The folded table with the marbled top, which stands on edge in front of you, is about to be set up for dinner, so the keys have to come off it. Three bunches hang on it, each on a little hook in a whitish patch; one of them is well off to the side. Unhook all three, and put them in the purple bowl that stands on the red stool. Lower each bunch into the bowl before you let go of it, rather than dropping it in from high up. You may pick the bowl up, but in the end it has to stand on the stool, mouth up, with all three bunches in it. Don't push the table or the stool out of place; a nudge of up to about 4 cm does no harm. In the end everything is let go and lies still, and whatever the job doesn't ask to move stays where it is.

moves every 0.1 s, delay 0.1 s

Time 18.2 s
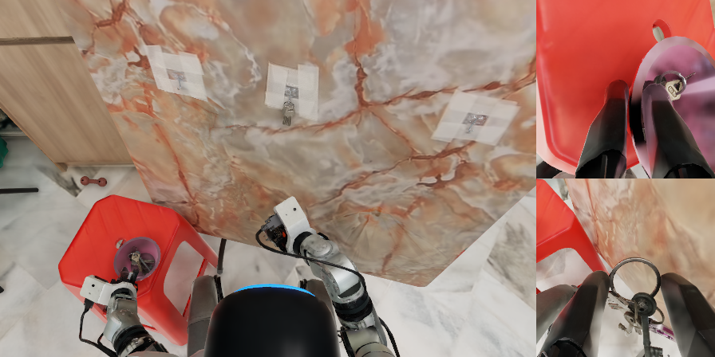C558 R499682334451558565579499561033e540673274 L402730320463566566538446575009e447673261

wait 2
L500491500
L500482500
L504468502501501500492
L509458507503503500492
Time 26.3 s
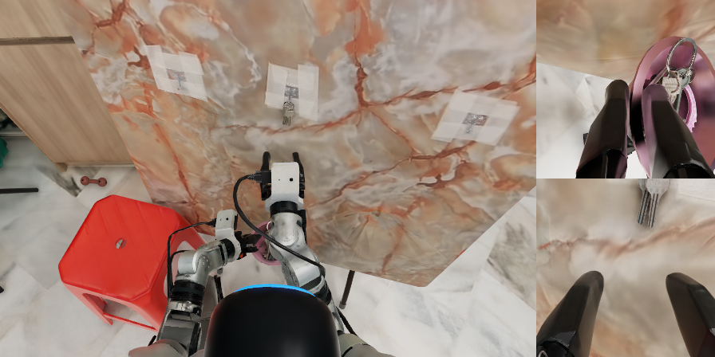C558 R503641353500502600600494500042e520668279 L490717340551566555583446487008e457672273

R504460506512519502500
R502471505509515501500
R502487503504508500500
R500497502501504499500
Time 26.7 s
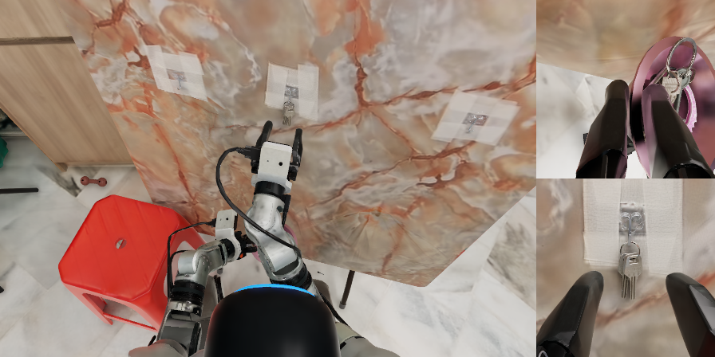C558 R504626355521487597598500479042e513661283 L490717340551566555583446487008e457672273

hold
R498501500
R496499499
R496499499
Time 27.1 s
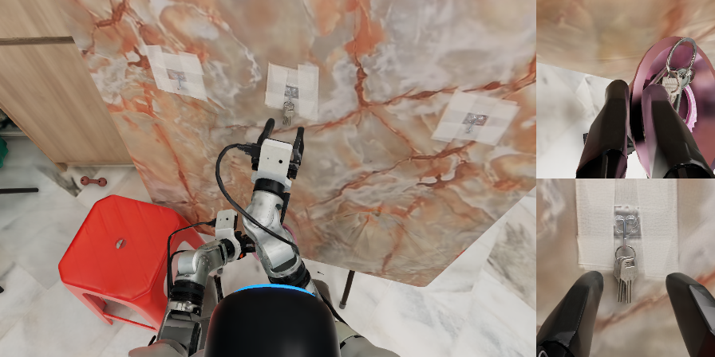C558 R505626355524487596597500476042e513661283 L490717340551566555583446487008e457672273

R497499499
R498500499
hold
hold
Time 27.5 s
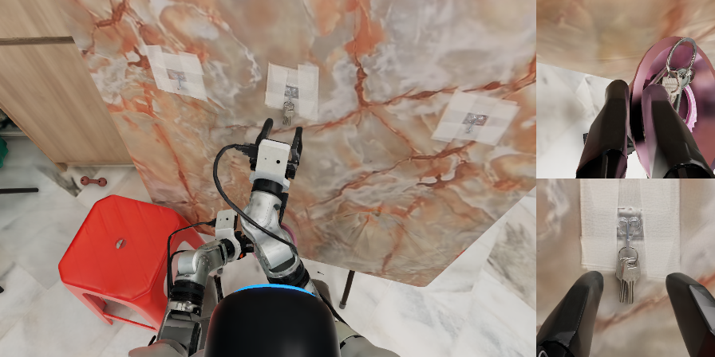C558 R504626355523486596597499476042e512661283 L490717340551566555583446487008e457672273

hold
hold
R501500507
R502499513
R503499522
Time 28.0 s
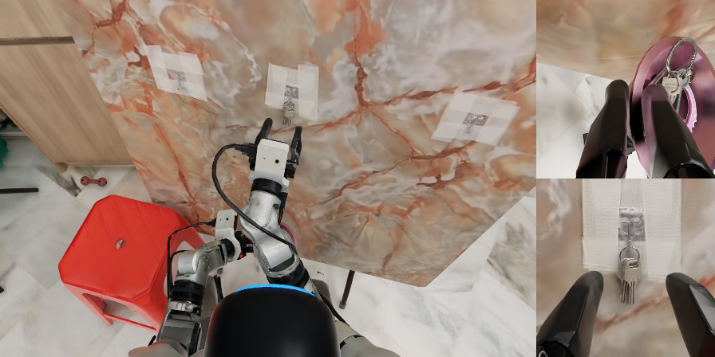C558 R504625356524486596597498476042e513660284 L490717340551566555583446487008e457672273

R504500526
R504501524
R505502519
R504502515
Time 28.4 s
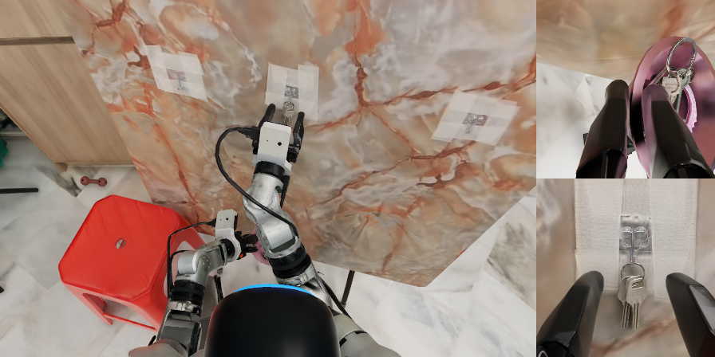C558 R505624363524486596597498475042e514656288 L490717341551566555583446487008e457672273

R504499514
R503499509
R503500505
R502499502501500501460
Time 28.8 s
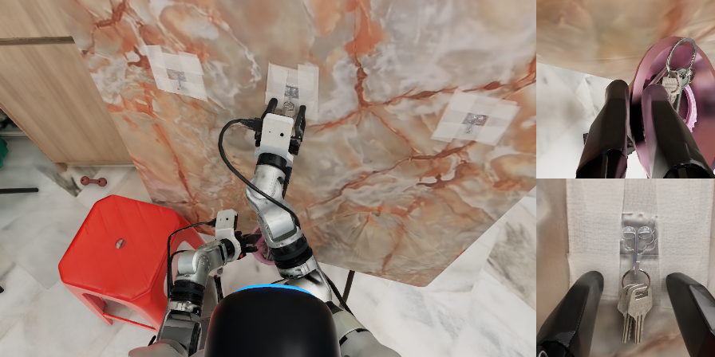C558 R506625367524487596597498475042e514654289 L490717341551566555583446487008e457672273

R502499501501500501460
R502499501500500501473
R502499501500500500482
R502500501500500500482
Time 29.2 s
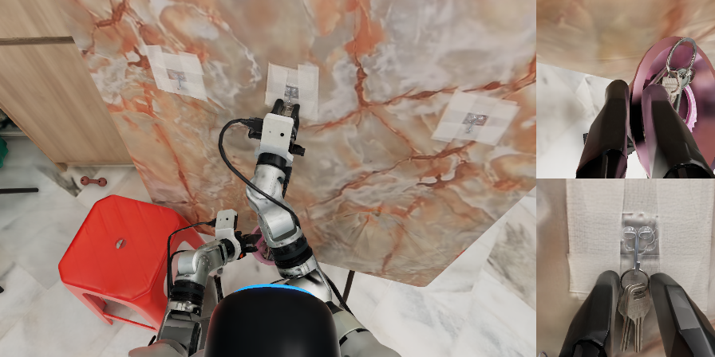C558 R506625367524486596597499475019e514654289 L490717341551566555583446487008e457672273

R500499500500499500482
hold
hold
hold
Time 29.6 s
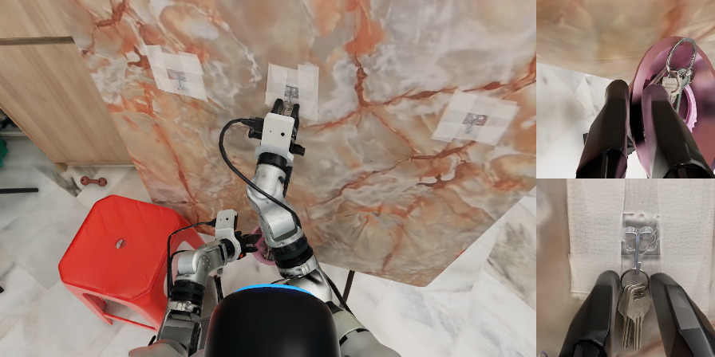C558 R506625367523487596597499476019e514654289 L490717341551566555583446487008e457672273

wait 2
R500496498
R499492495
R498491491
R498490488
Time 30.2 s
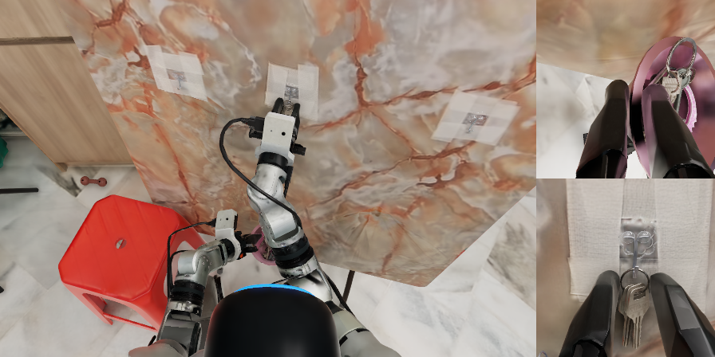C558 R506623367523487596597499477019e514654289 L490717341551566555583446487008e457672273

R494493478
R492498468
R493520470495493498490
R495536476491486496490
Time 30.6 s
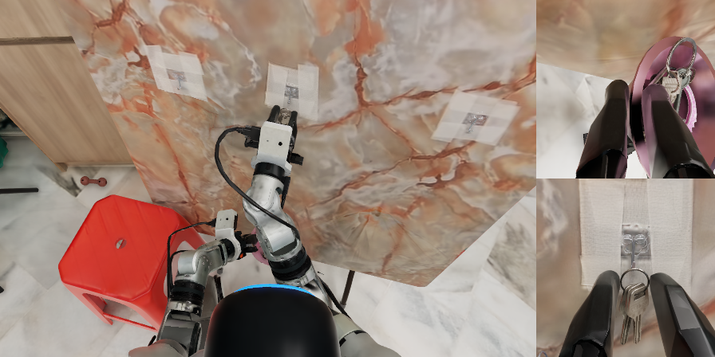C558 R504623359522489597598499478019e514657286 L490717341551566555583446487008e457672273

R493556483487478495490
R491566487485473495490
R490571487482472495490
R488570485480472495490
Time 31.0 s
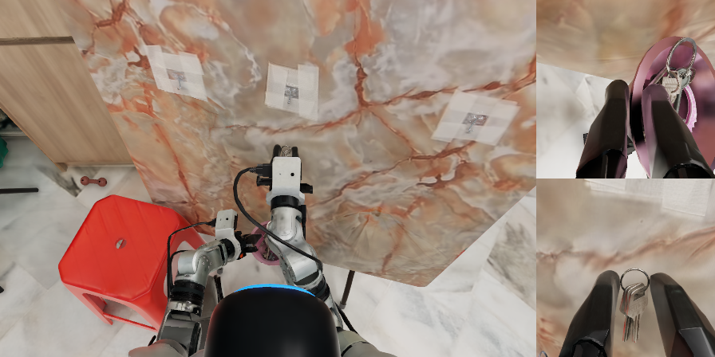C558 R505645354499506600600490501019e522669279 L490717341551566555583446487008e457672273

R488570480477473495490
R491574477474474494490
R490573471471475494490
R492573469469477493490
